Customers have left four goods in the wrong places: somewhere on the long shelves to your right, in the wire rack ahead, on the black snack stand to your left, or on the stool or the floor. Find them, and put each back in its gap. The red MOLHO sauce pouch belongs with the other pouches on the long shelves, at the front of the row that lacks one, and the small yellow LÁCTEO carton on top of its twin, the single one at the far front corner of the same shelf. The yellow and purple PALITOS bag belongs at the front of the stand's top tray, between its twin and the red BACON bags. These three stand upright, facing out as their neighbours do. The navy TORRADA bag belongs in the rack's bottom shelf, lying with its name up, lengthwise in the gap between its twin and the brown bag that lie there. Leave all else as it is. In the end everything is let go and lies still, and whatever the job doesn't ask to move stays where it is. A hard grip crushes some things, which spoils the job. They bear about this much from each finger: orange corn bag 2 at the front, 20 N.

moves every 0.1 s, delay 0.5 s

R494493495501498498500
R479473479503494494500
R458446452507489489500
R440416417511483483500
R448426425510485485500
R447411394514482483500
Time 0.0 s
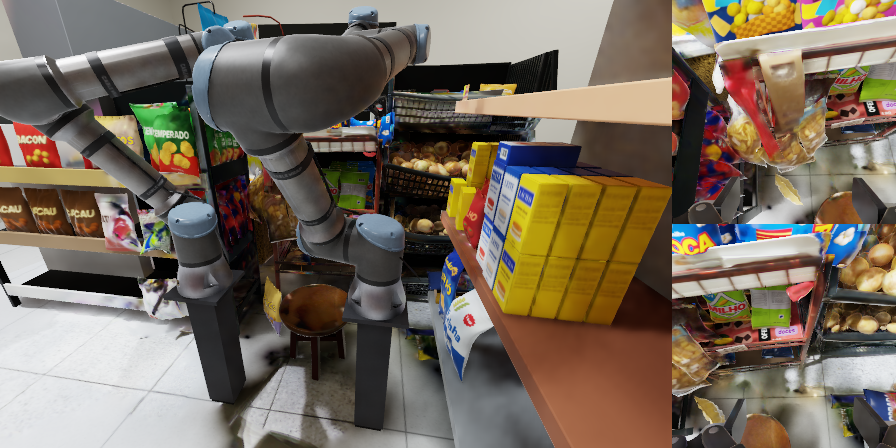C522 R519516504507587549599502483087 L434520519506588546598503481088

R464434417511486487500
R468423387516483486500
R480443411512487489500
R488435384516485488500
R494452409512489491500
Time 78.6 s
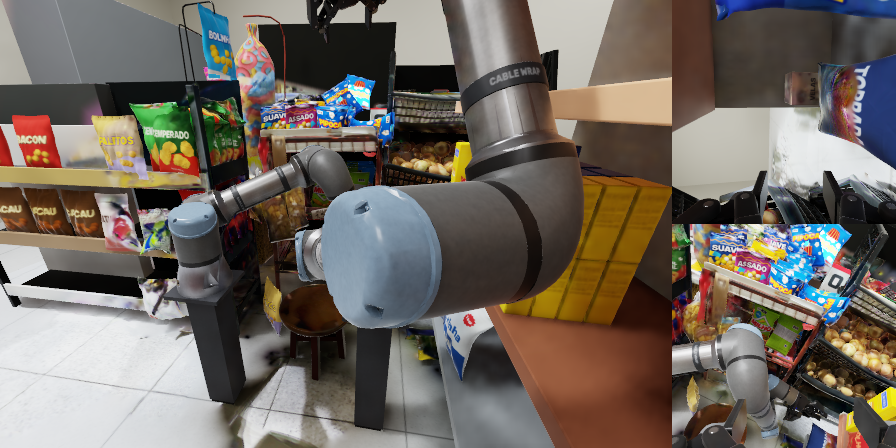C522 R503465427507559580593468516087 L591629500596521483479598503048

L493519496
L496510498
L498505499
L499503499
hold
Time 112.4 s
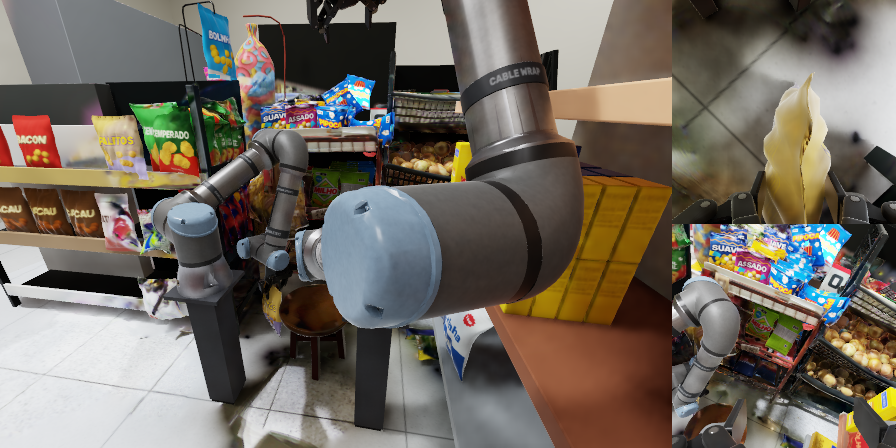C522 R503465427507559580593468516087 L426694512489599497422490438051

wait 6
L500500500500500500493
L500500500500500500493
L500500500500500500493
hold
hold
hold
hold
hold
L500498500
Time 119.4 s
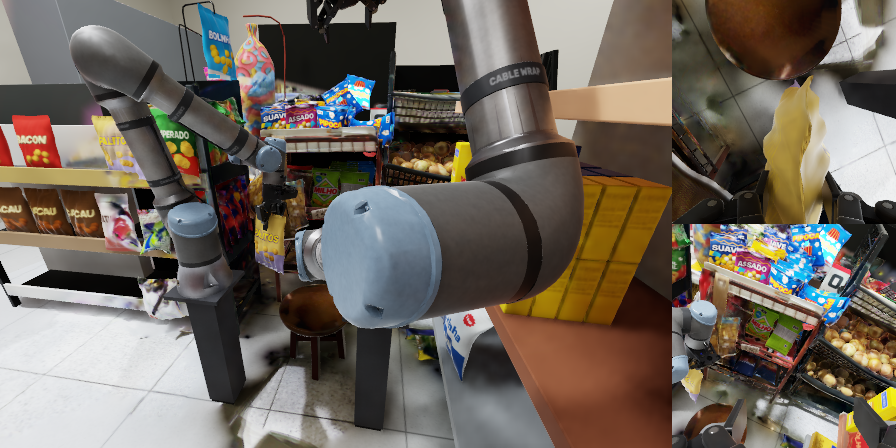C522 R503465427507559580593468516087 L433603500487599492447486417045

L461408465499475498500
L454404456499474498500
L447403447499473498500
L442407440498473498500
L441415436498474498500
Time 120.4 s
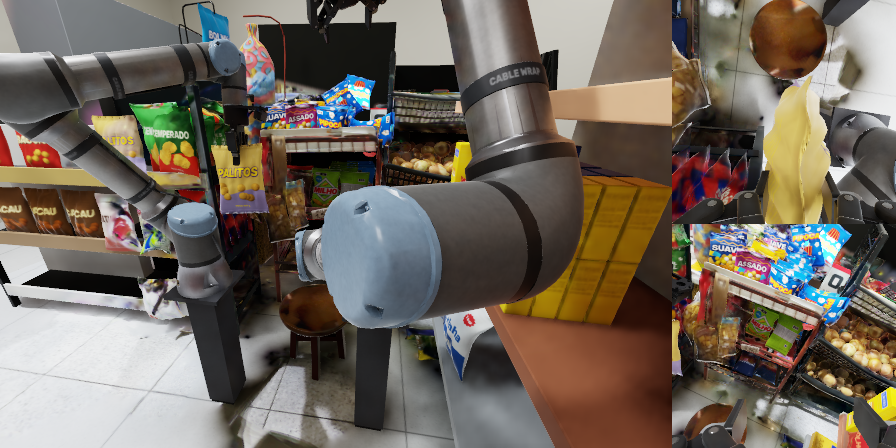C522 R503465427507559580593468516087 L415540483498599486502486401044

L474478467499491499500
L484486479500494500500
L490492488500497500500
L495496494
L498498497
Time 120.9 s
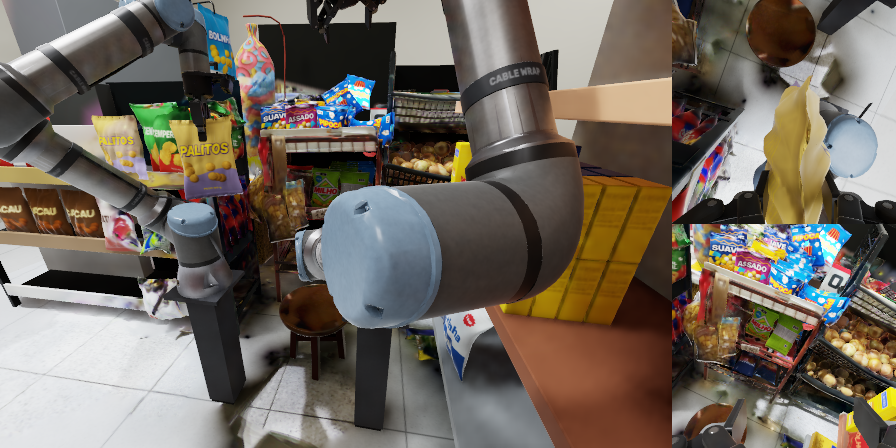C522 R503465427507559580593468516087 L399521465502599484523484404044

L499499499
hold
hold
hold
hold
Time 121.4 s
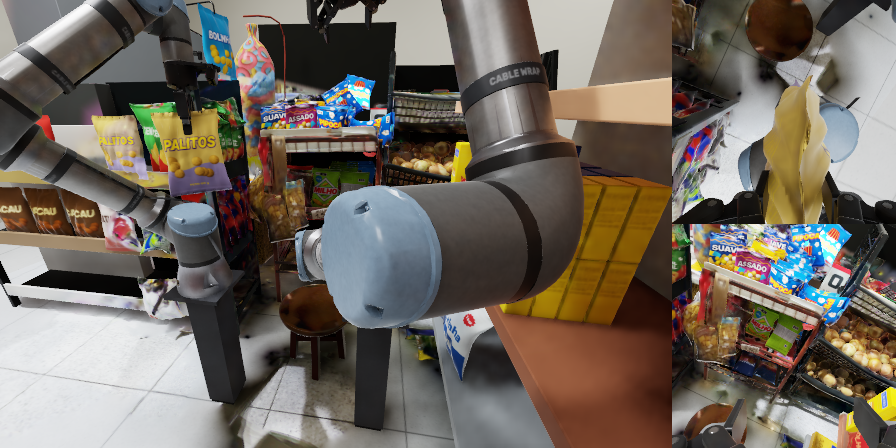C522 R503465427507559580593468516087 L394517458504599483528483406044

L499498501
L497493503
L493485506501499500500
L488476511502499500500
L482466515504499500500
L474458519505499500500
L466450522505498501500
L457445523505498502500
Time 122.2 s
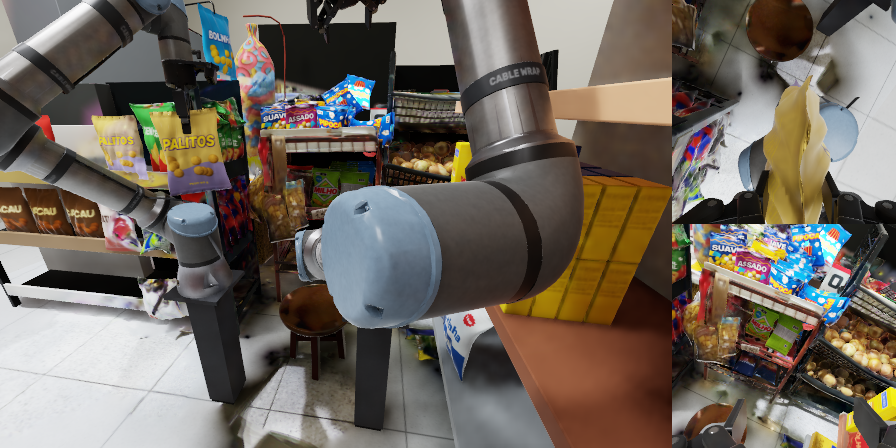C522 R503465427507559580593468516087 L393516458504599484529483406044

L448441523505498503500
L439439520504498504500
L430439516503498505500
L423440509502498505500
L417443502501498506500
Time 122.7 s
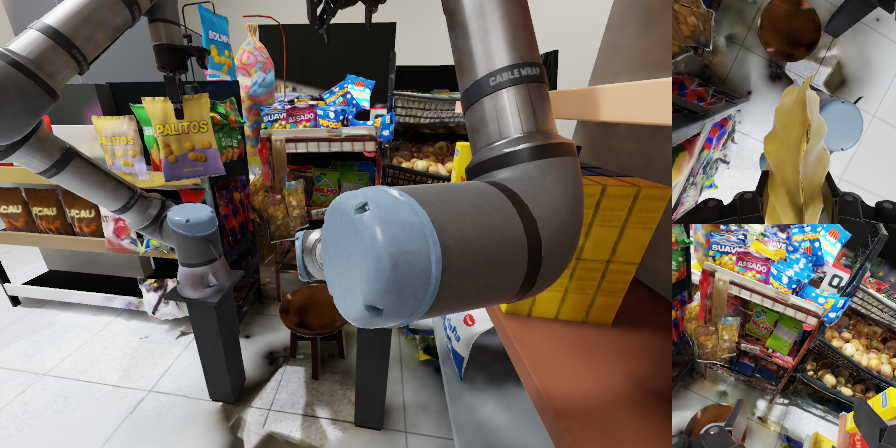C522 R503465427507559580593468516087 L387506463504599488530487405044

L413446493500498506500
L412451484499498506500
L414456476498498505500
L420462470497499504500
L427468466496499504500
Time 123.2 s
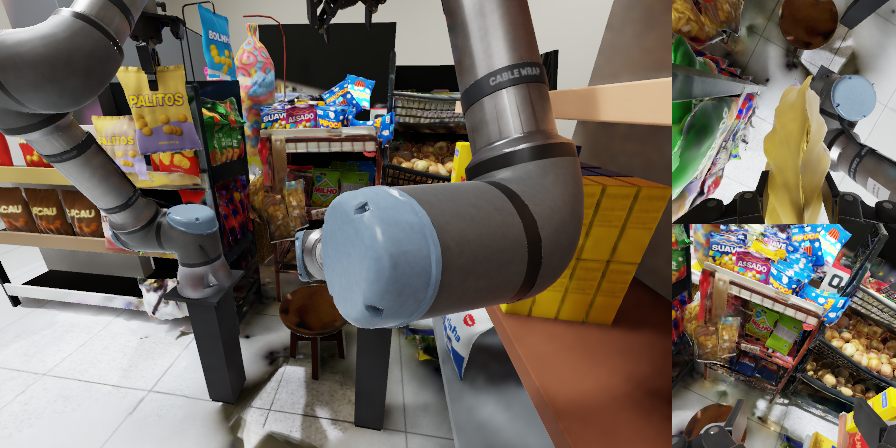C522 R503465427507559580593468516087 L369487468500600493532493406044

L437474466496499503500
L449480469497499502500
L463486476497499501500
L477492484
L487496490
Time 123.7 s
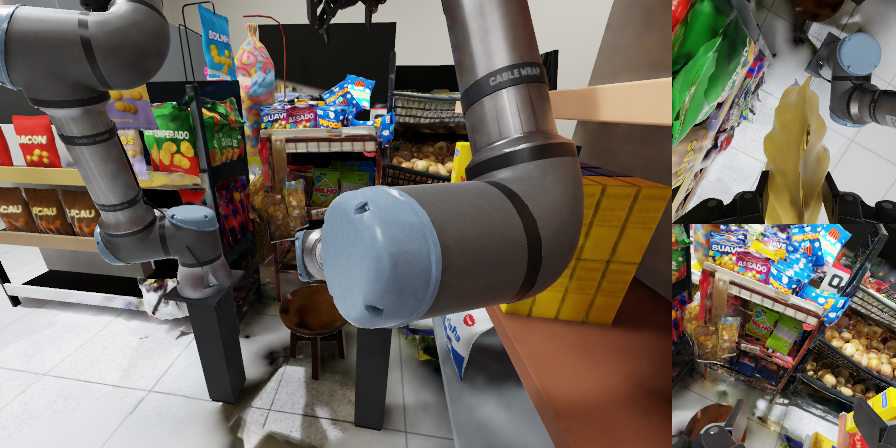C522 R503465427507559580593468516087 L344473464495600492535494406044

L493498495
L496499498
L498500499
hold
hold
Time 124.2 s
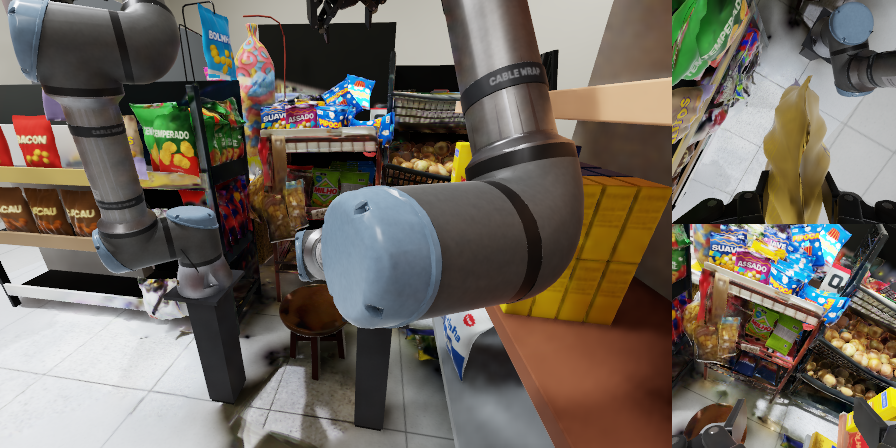C522 R503465427507559580593468516087 L330467456493599489536492407044

hold
hold
hold
L496501505500501500500
L484505516500504500500
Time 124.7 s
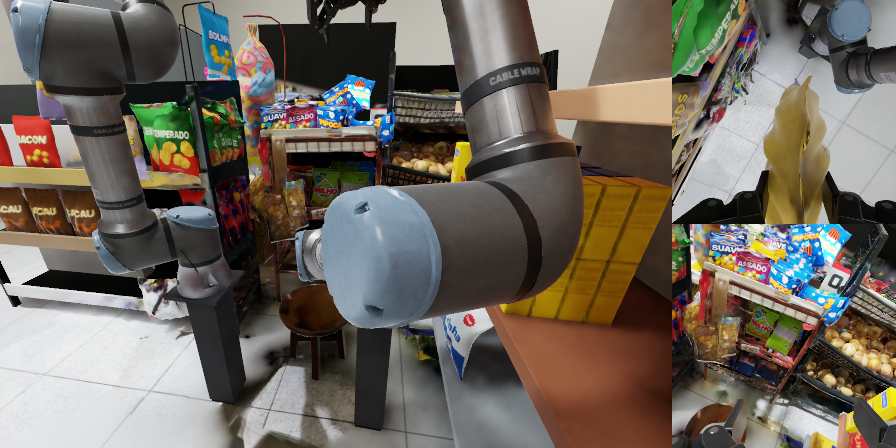C522 R503465427507559580593468516087 L328466455493599488536491407044

L465511533500509499500
L443520551500514498500
L420531566500519498500
L399543577500523497500
L417537561500519498500
L405547562500521498500
L397557560500522498500
L417547546500518498500
L408557545500520498500
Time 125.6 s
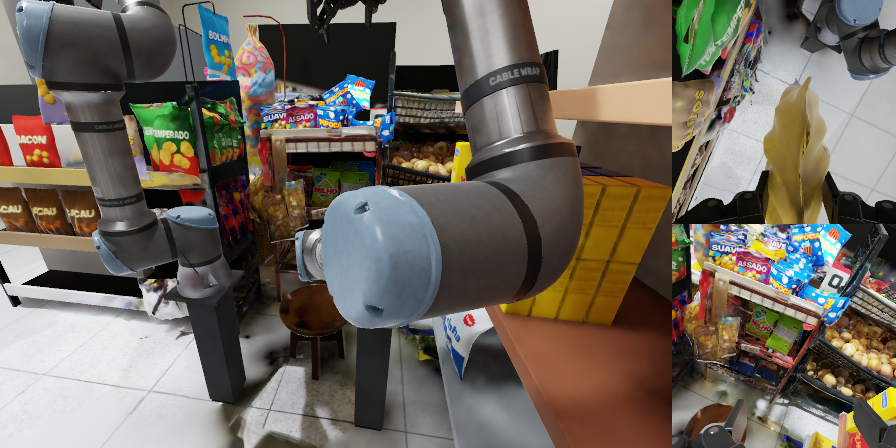C522 R503465427507559580593468516087 L316471466493599488526490404044

L405563541500520498500
L404567537500520498500
L411565531500519498500
L430553522500515498500
L453537514500510499500
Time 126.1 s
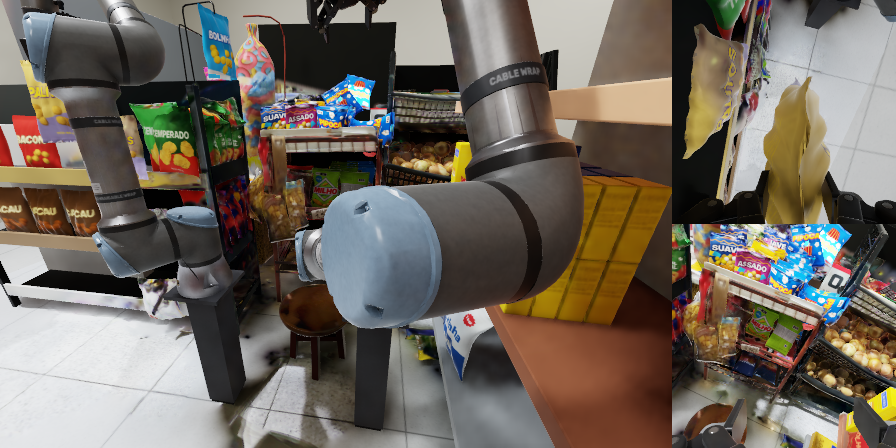C522 R503465427507559580593468516087 L288485484493599489504490401044

L472522508500506499500
L486511504
L493505502
L497502501
L498501501
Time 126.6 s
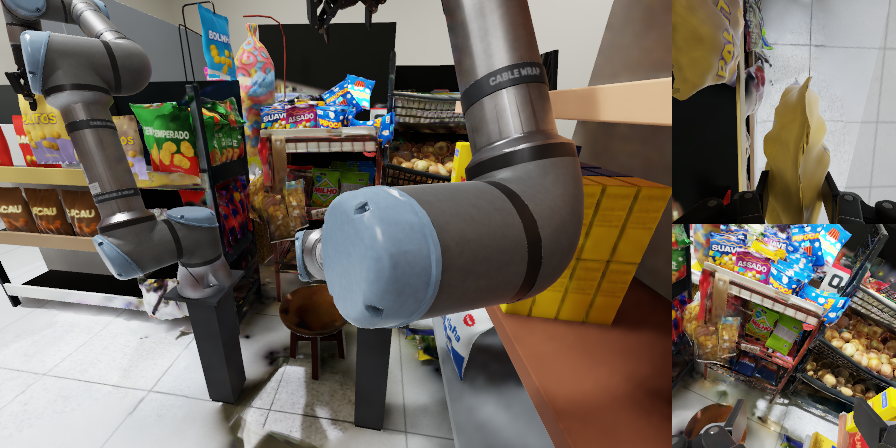C522 R503465427507559580593468516087 L262503494493599490484489402044

hold
hold
hold
hold
hold
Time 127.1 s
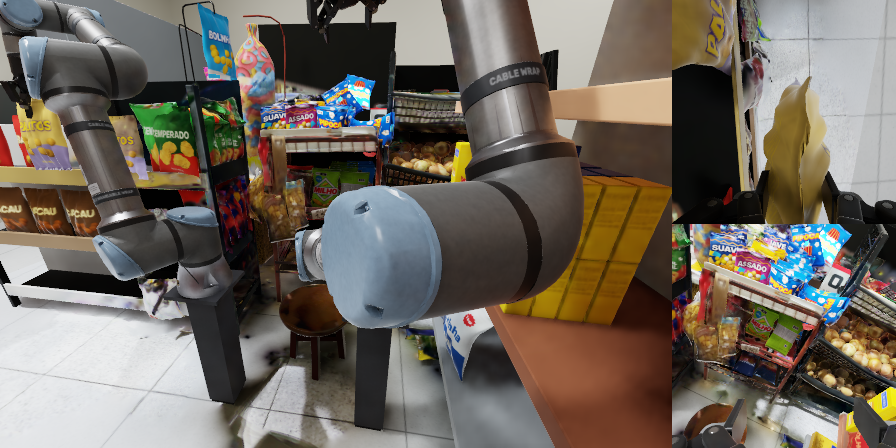C522 R503465427507559580593468516087 L256507496493599490480489403044

L504500529500500502500
L513501584500500504500
L520503612501500505500
L519503599501500504500
L516503571
L510502541
L506501520
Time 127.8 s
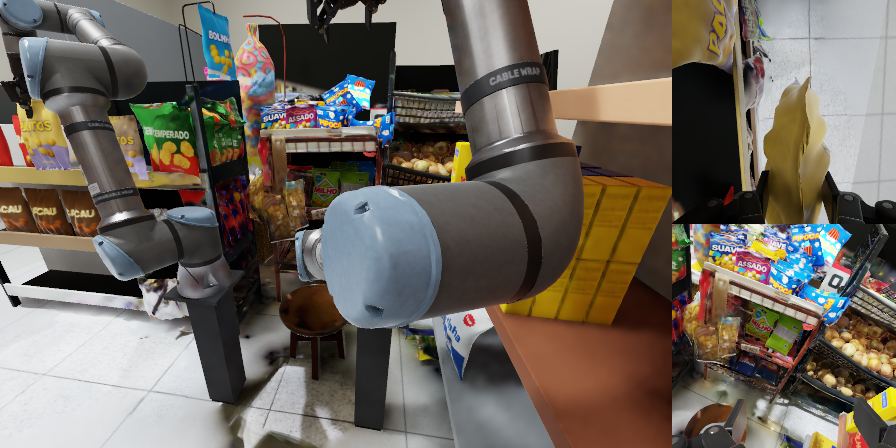C522 R503465427507559580593468516087 L256507496493599491480490402044

L503501509
L502501504
hold
hold
hold
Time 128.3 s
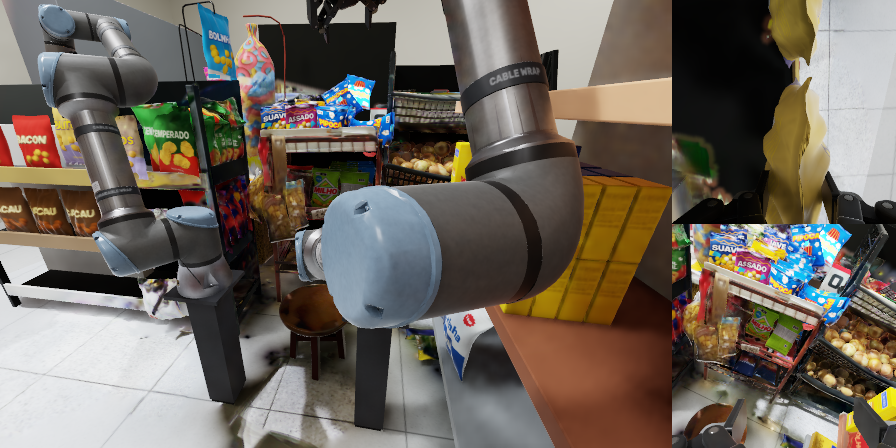C522 R503465427507559580593468516087 L261508523489599492481490402044

hold
hold
hold
hold
L499499499
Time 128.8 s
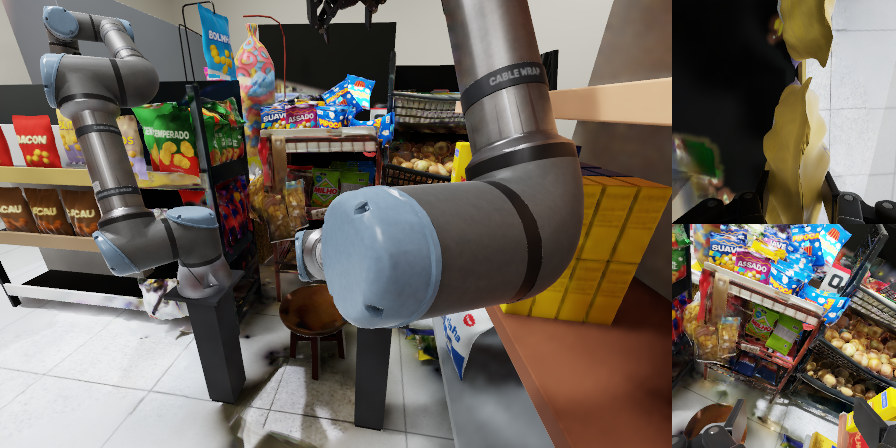C522 R503465427507559580593468516087 L261508525489599492481490402044

L499498499
hold
hold
hold
hold
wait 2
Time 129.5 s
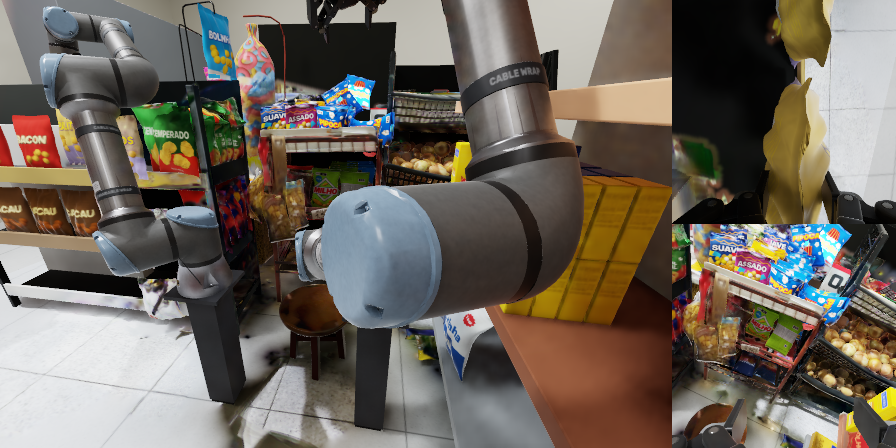C522 R503465427507559580593468516087 L261508524489599492481490402044

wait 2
L500509502
L499525503
L499541504
L500543503
L500534502
L501523500
L501512500
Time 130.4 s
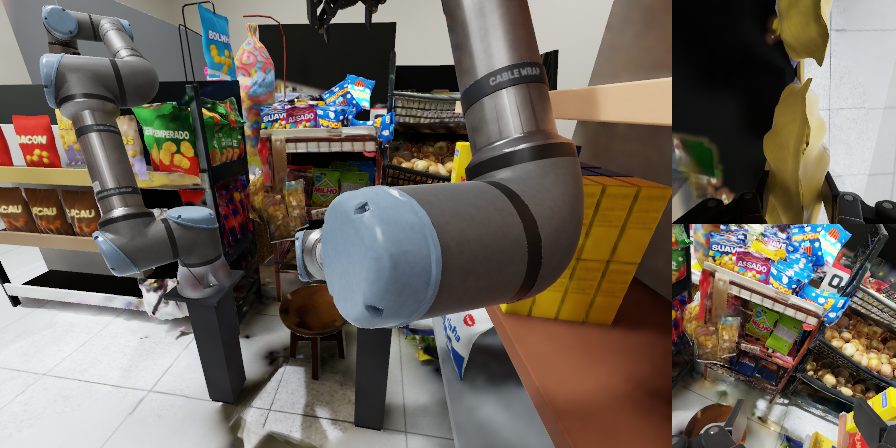C522 R503465427507559580593468516087 L261509524489599492481490402044

L501505500
hold
hold
hold
hold
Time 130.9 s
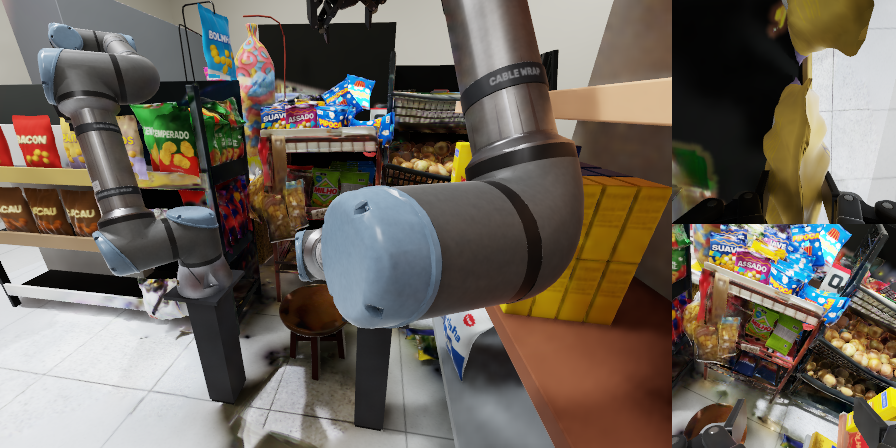C522 R503465427507559580593468516087 L261519525489599491481490402044

hold
hold
hold
hold
L500500500500500500530
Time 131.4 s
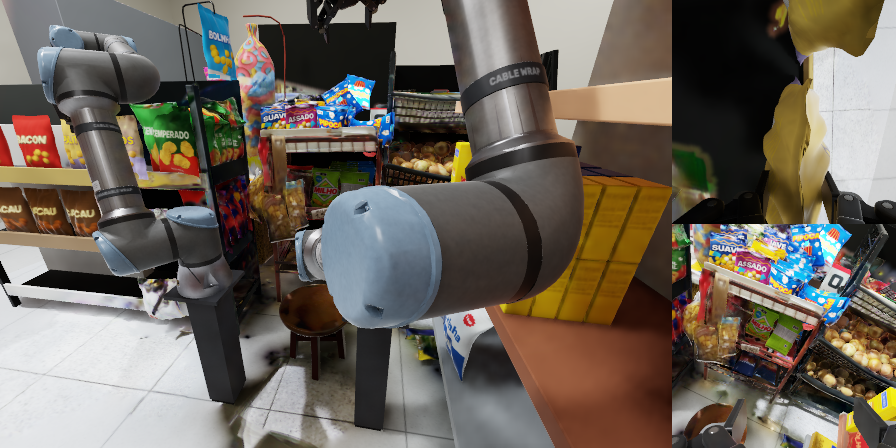C522 R503465427507559580593468516087 L261520525489599492481490402044

L500500500500500500530
L500500500500500500530
L500500500500500500530
L500500500500500500519
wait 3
L507488499
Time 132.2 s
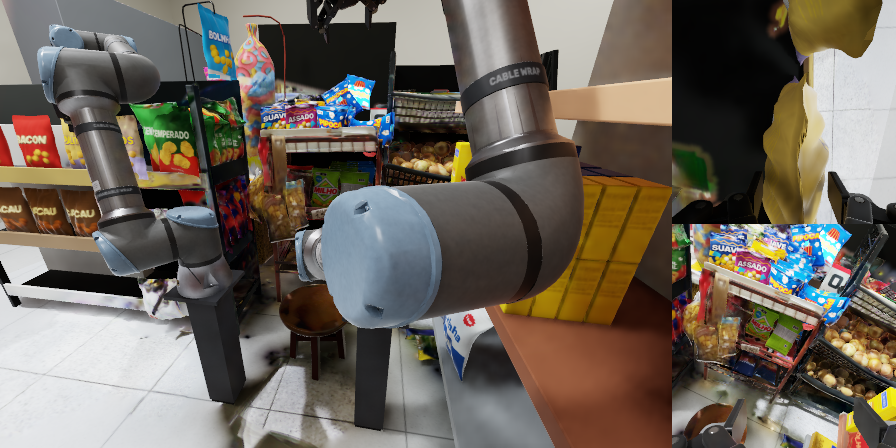C522 R503465427507559580593468516087 L261520525489599492481490402063

L524461497
L541436493
L547429491
L538443492
L526462494
L514480496
L507490498
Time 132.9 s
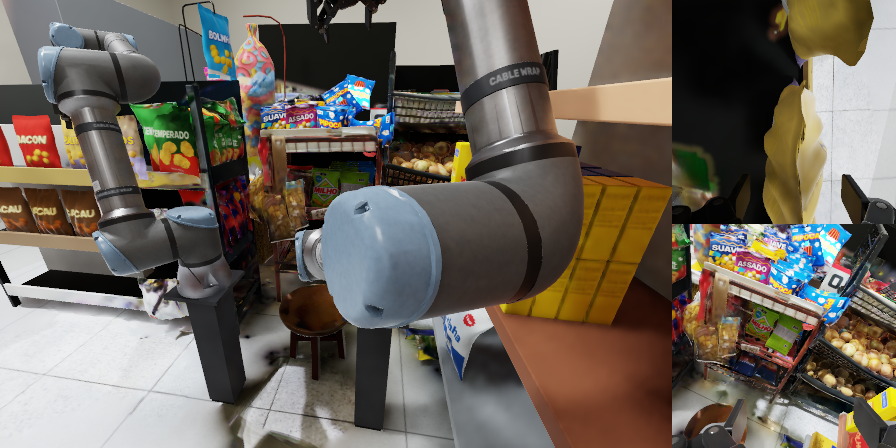C522 R503465427507559580593468516087 L263517525489599492481490402074

L503496499
L501498500
hold
hold
L499502500
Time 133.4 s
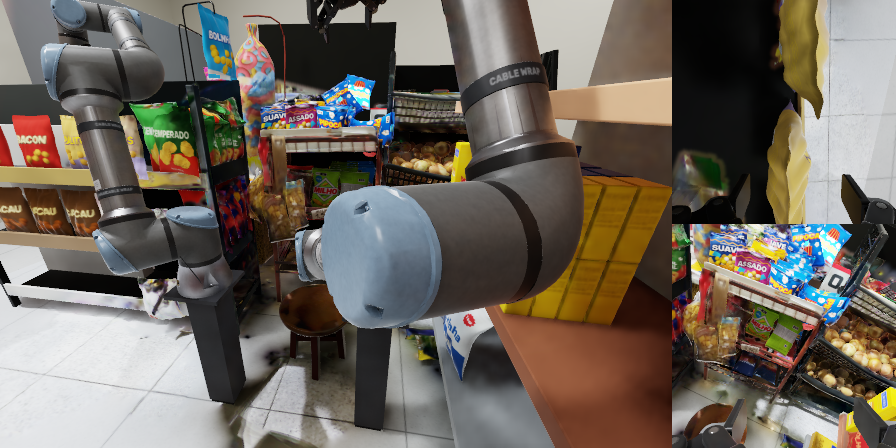C522 R503465427507559580593468516087 L273502523489599492481490402074

L499502500
L499502500
L499502500
hold
hold
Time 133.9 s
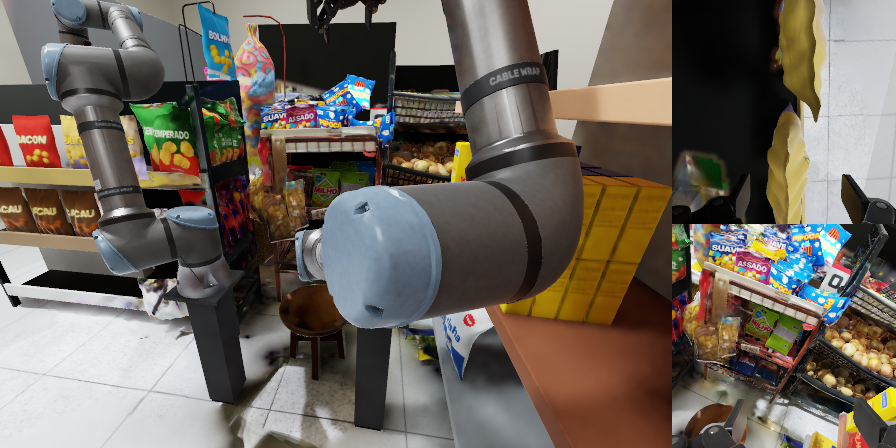C522 R503465427507559580593468516087 L274501523489599492481490402074

hold
hold
hold
hold
hold
hold
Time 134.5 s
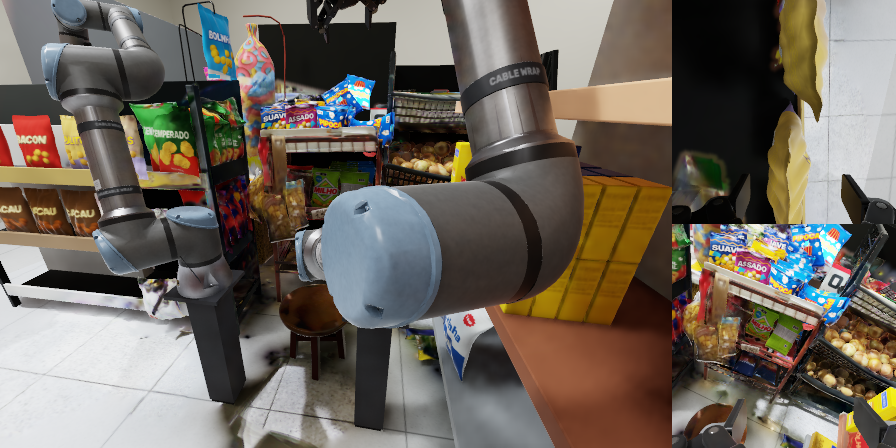C522 R503465427507559580593468516087 L274501523489599492481490402074

hold
hold
hold
hold
hold
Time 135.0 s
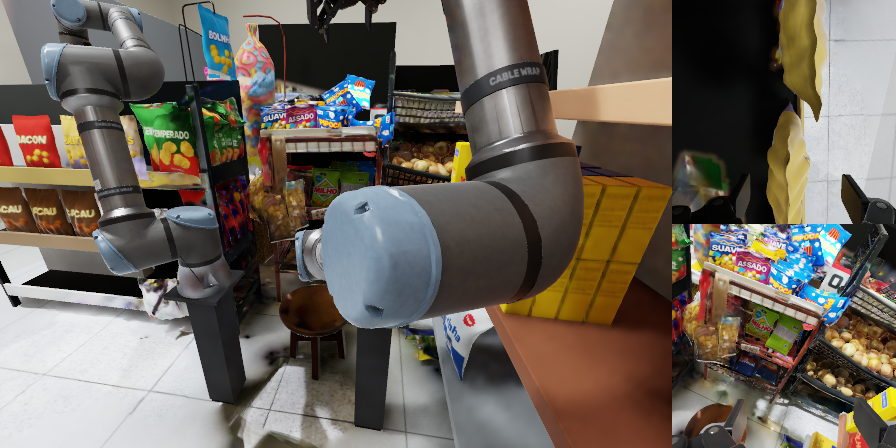C522 R503465427507559580593468516087 L273501523489599492481490402074

hold
hold
hold
hold
hold
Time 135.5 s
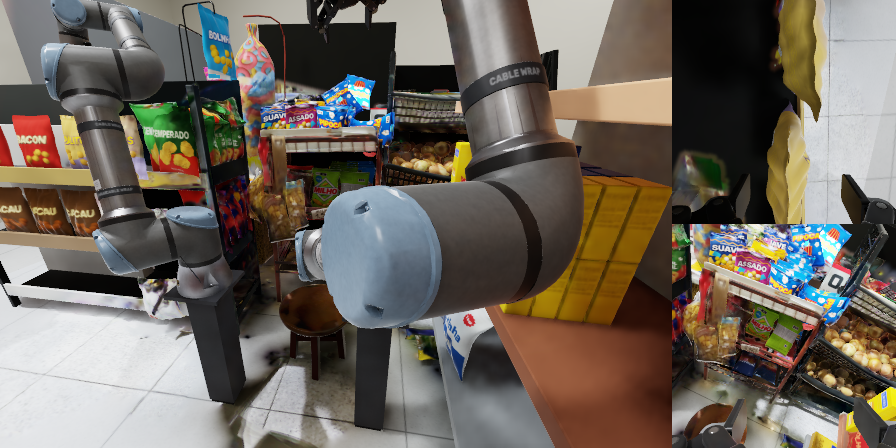C522 R503465427507559580593468516087 L274501523489599492481490402074

done
